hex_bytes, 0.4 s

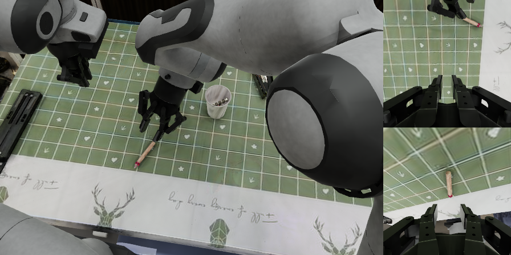R -107 722 370, -43 76 -48, 80 6 -60, 36. L -249 584 438, 0 100 0, -16 0 -99, 16. Camera 812, 0 89 46, 100 0 0

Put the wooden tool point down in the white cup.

8027C887B7898077B294E802807808800800800D0D
